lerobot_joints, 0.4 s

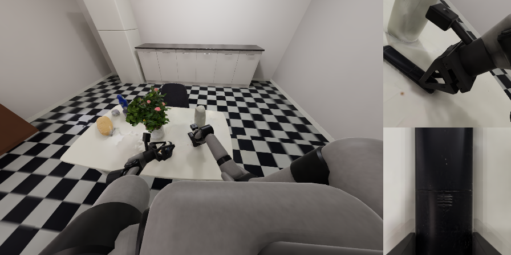R joints 2 -8 -27 -94 -9 73 -2, 525 36 19, 39 20 -90, 44 -90 0, 36. L joints 47 29 34 -143 47 35 -46, 400 192 160, 70 -70 -17, -56 -67 48, 89. Torso joints 640. Base. Camera 63 59 637, 70 1 -71, 2 -100 0
{"right_j1.pos": 1.9, "right_j2.pos": -8.3, "right_j3.pos": -26.8, "right_j4.pos": -94.4, "right_j5.pos": -9.5, "right_j6.pos": 72.8, "right_j7.pos": -2.4, "right_grip.pos": 40, "left_j1.pos": 47.0, "left_j2.pos": 29.4, "left_j3.pos": 33.6, "left_j4.pos": -142.7, "left_j5.pos": 47.2, "left_j6.pos": 34.6, "left_j7.pos": -46.5, "left_grip.pos": 99, "t1.pos": 640.0, "forward.pos": 0.0, "left.pos": 0.0, "turn_left.pos": 0.0}

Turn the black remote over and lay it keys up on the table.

{"right_j1.pos": 1.9, "right_j2.pos": -8.3, "right_j3.pos": -26.8, "right_j4.pos": -94.4, "right_j5.pos": -9.5, "right_j6.pos": 72.8, "right_j7.pos": -2.4, "right_grip.pos": 33, "left_j1.pos": 47.0, "left_j2.pos": 29.4, "left_j3.pos": 33.6, "left_j4.pos": -142.7, "left_j5.pos": 47.2, "left_j6.pos": 34.6, "left_j7.pos": -46.5, "left_grip.pos": 97, "t1.pos": 640.0, "forward.pos": -0.3, "left.pos": 0.1, "turn_left.pos": 0.0}
